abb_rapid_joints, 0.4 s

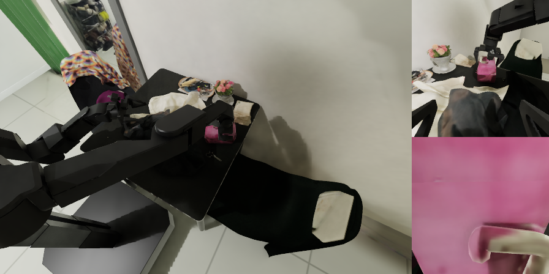R joints -72 24 96 -15 48 43 -51, 612 -413 53, 16 5 -99, 87 47 16, 100. L joints 16 -2 -24 96 21 -29 -28, 441 -79 187, 54 -84 -9, -84 -54 0, 96. Camera 129 -572 805, 46 25 -85, 48 -88 0
T_ROB_R: MoveAbsJ [-72.3,23.6,95.5,-15.1,48.0,43.5,-50.8], vmax, fine, tool0;
T_ROB_R: g_MoveTo 99.6;
T_ROB_L: MoveAbsJ [16.2,-2.5,-24.1,95.8,20.8,-29.5,-27.6], vmax, fine, tool0;
T_ROB_L: g_MoveTo 96.2;

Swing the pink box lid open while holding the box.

T_ROB_R: MoveAbsJ [-72.9,23.9,98.2,-15.1,45.1,43.6,-50.2], vmax, fine, tool0;
T_ROB_R: g_MoveTo 99.4;
